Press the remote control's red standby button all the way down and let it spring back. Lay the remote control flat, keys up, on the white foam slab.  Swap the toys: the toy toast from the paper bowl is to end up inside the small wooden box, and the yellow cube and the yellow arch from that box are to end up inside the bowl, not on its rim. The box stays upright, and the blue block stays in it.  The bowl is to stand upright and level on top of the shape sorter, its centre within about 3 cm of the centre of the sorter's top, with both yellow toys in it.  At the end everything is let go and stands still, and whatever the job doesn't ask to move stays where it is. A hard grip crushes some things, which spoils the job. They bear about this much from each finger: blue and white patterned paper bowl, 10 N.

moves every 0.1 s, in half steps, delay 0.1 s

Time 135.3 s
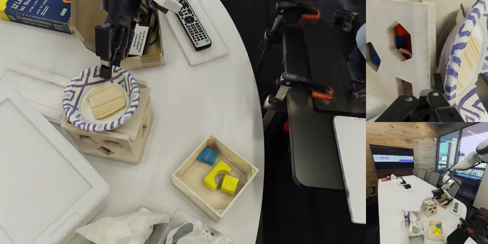C564 R461628340476568431480427435038e548493394

R528466550
R530444543
R530430530503492497500
R533424522509490498500
R531440500520482496500
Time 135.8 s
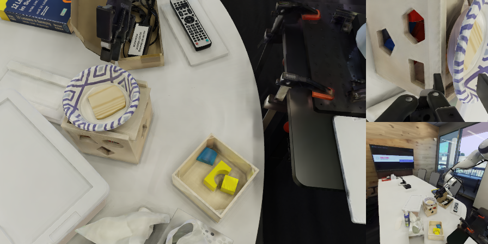C564 R461624349475568431480427435038e551490394

R529456484532474498500
R524472470539468497537
R521480465544468498537
R516484469546468499534
R514484473547470501524
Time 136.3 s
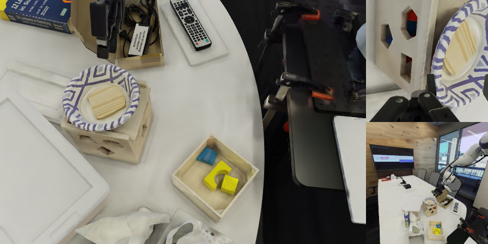C564 R461618345486580442494441420055e551482384

R514486479547470501514
R515486483547470501505
R513486484547470501500
R510484484545470502500
R506484482544470503500
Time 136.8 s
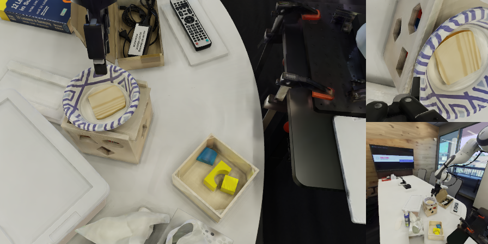C564 R461618339495594466513466407075e549477368

R503484482544470503500
R500486482544472503500
R498486481541472503500
R497504477531480500500
R497522474523486500500
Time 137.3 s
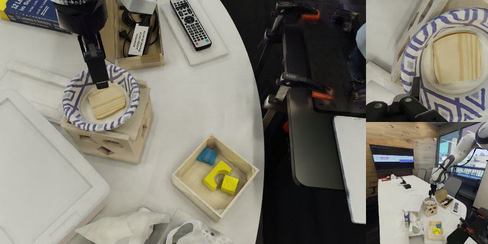C564 R459616333496600492533493406075e549476354

R498536481513494497500
R496546485507498497500
R493538495
R494526502
R494512505
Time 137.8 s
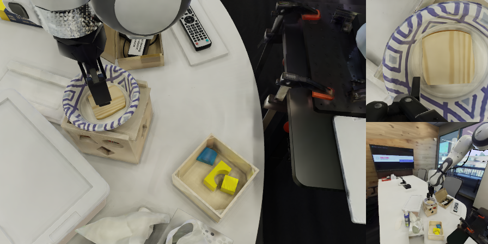C564 R459621328496600498538500407075e546478348

R497504505
R499502506
R501502504
R503504503
R503504503
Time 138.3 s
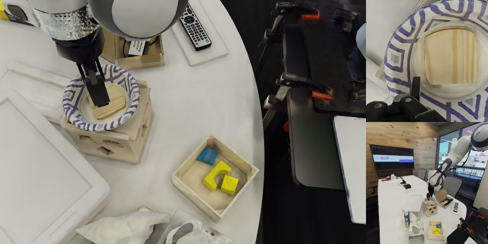C564 R458622329496600499537500407075e546479348

hold
hold
hold
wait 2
R497532497500490497500
R496564495502480496500
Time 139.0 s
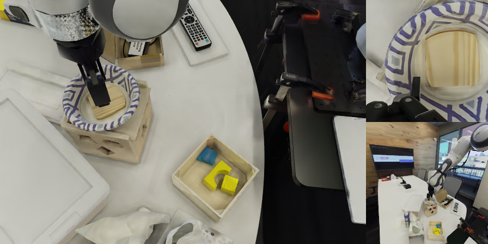C564 R459623329497600499537501407075e545480348

R496578495500480497500
R493578495499486498500
R490556498497492500500
R489532499
R489514499
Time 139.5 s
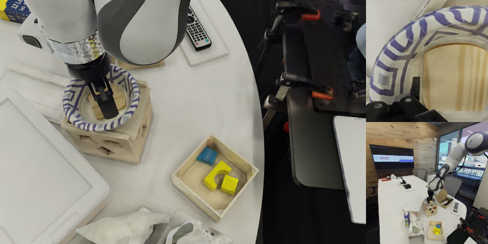C564 R459634328499600500543500410075e540486348

R490506500
R493502501
R496502501
R496502501
R496502501
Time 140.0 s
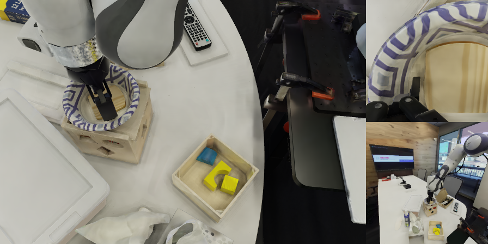C564 R458636328499600500543500410075e538488348

hold
hold
hold
hold
hold
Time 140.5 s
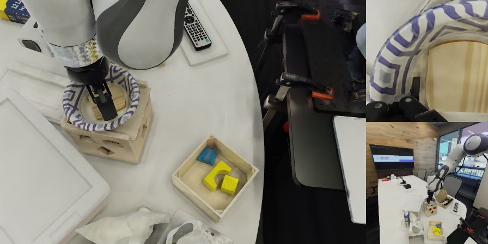C564 R458636328498600500545501411075e538488348

R502498499500502500460
R502498499500502500460
R502498499500502500460
R502498499500502500460
R502498499500502500460
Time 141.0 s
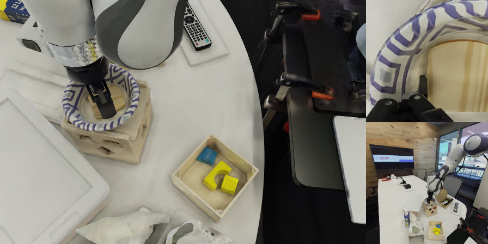C564 R458636329498600500545501411063e538488348

R502498499500502500460
R502450499
R502404499
R506360498
R517332499
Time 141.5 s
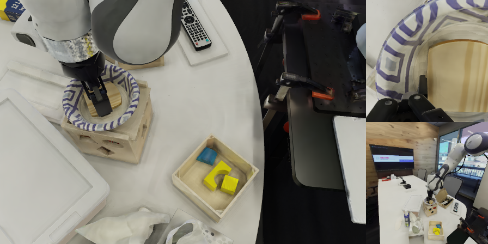C564 R456631329497600500544501410063e540486348

R538340500499502496490
R557364503501504494490
R580406507501510494490
R596438510501516494490
R624480513501526494490
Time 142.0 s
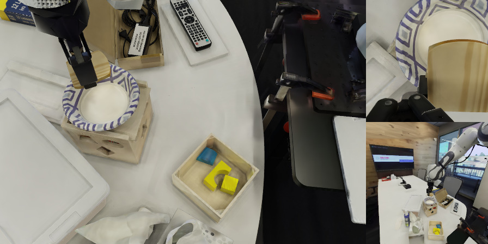C564 R457607328496600500541501409063e553472348

R643508515499534496490
R665548516500542497490
R677578518500548500490
R666600517500544500490
R649610516501540502490
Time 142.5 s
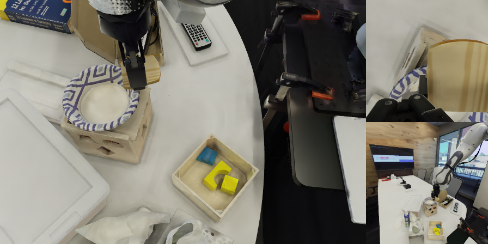C564 R481615331499600500519500402063e560467348

R607606511501528502490
R569604506501520502490
R538610503501512502490
R521618501500508500490
R509630498
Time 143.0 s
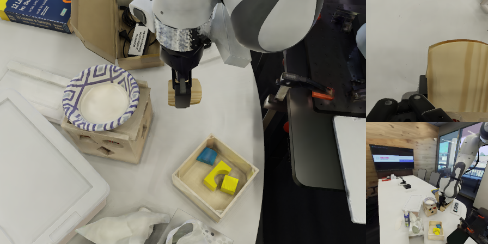C564 R498635333498600500504500400063e553473345

R497638497
R488640494
R485638494
R487616493
R487594493
